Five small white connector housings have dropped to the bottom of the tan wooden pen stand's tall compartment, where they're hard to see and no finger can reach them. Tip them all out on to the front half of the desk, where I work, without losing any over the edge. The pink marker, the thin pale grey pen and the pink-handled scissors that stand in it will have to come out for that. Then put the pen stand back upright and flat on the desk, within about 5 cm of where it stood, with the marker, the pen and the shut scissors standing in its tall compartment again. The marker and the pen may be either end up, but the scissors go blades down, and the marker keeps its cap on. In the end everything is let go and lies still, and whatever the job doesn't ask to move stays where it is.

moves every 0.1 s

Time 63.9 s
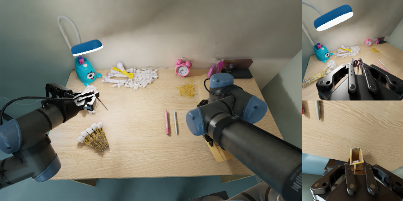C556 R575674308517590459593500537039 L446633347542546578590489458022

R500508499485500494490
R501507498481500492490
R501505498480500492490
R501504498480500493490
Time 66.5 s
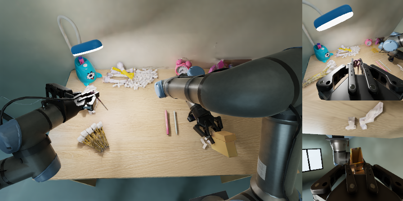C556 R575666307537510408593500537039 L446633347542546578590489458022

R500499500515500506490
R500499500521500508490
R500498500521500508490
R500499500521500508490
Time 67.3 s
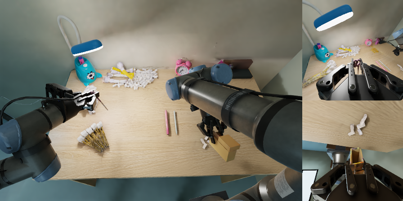C556 R575665307530559425593500537039 L446633347542546578590489458022

R500498501522500508490
R500499501521500508490
R499498500521500508490
R499499501521500508490
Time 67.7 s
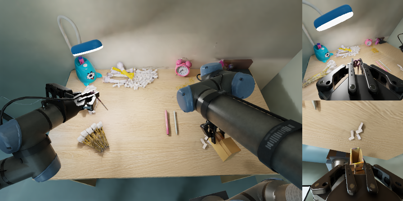C556 R575665308523580444593500537039 L446633347542546578590489458022

R499498501521500508490
R500498501521500508490
R500498501521500509490
R500498502521500509490
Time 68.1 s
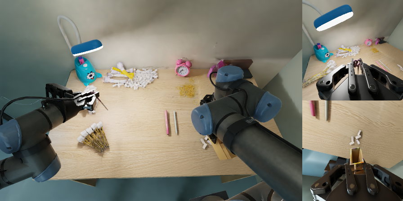C556 R575664308513594467593500537039 L446633347542546578590489458022

R499498502521500508490
R499497501521500508490
R499498501521500508490
R500499501514500505490
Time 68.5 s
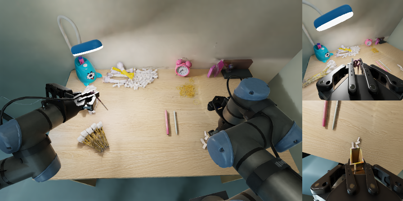C556 R575663309504599490593500537039 L446633347542546578590489458022

R500500500506500502490
hold
hold
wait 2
R496499504500499502490
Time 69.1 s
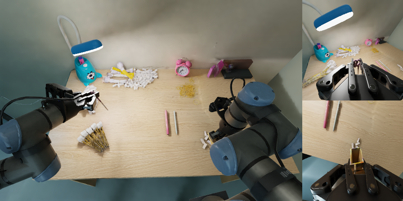C556 R574663309502600495593500538039 L446633347542546578590489458022

R484496516501495505490
R466492534503488509490
R448489551504481514490
R432488565506476518490
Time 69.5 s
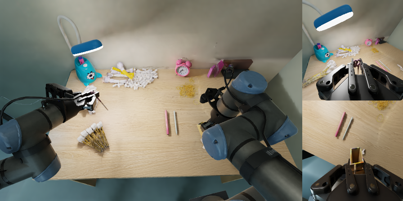C556 R561660321490599498585510552039 L446633347542546578590489458022

R420489575508472520490
R412492581511469522490
R407496583513466522490
R407501581516466523490
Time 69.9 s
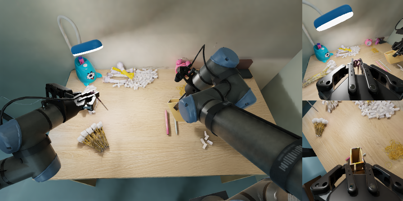C556 R529658350463593501553520582039 L446633347542546578590489458022

R410505575517467522490
R418509565518469521490
R428512554517472518490
R441514542516476515490
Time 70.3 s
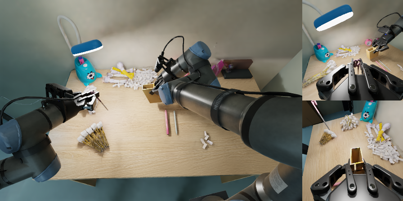C556 R500661373440580502514509599039 L446633347542546578590489458022

R456512530513482512490
R473508518508489507490
R488503507503496503490
R496500502
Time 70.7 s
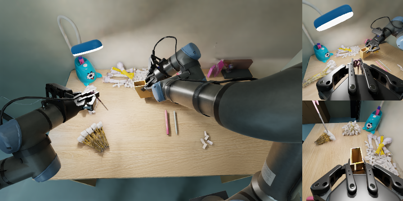C556 R491664379433575501501500600039 L446633347542546578590489458022

hold
hold
hold
R499504500501500506490
R499508500501500511490
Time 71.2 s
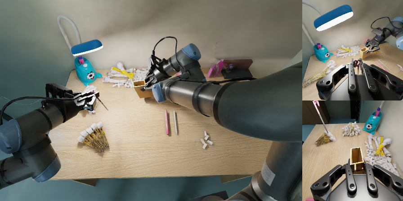C556 R490664379431572501501500600039 L446633347542546578590489458022

R500512500500500515490
R500512500500500514490
R501512500500500514490
R501512500500500514490
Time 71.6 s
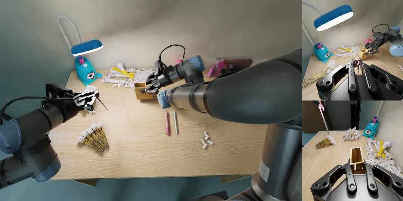C556 R490668379419558501501500600039 L446633347542546578590489458022

R501514500500500510490
R501517500500500504490
R501514500
R501511501
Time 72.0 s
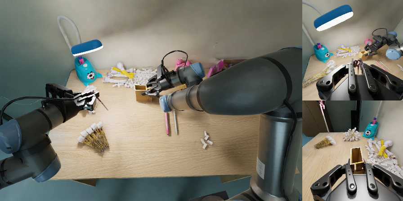C556 R490673379415553501501500600039 L446633347542546578590489458022

R500505500
R501504500
R500501500500500500523
R500501500500500500523
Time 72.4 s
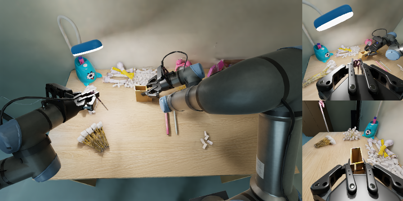C556 R490674379415553501501500600041 L446633347542546578590489458022

R500501500500500500523
R500501500500500500518
R504497500499500496500
R508493500499500492500
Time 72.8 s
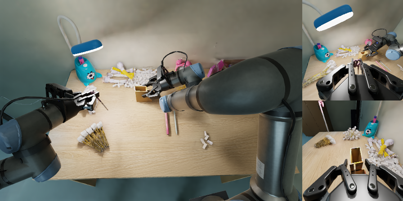C556 R491674379417555500501500600062 L446633347542546578590489458022

R511489500500500489500
R510488500500500489500
R510488499500502486500
R510487499499504482500
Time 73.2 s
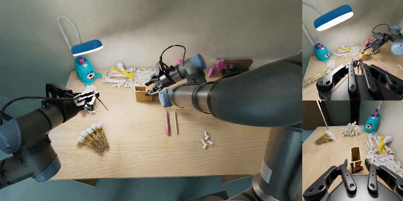C556 R495670379427568501502501600062 L446633347542546578590489458022

R510486499499505480500
R510487499498506479500
R510486500498506480500
R510486500498506479500
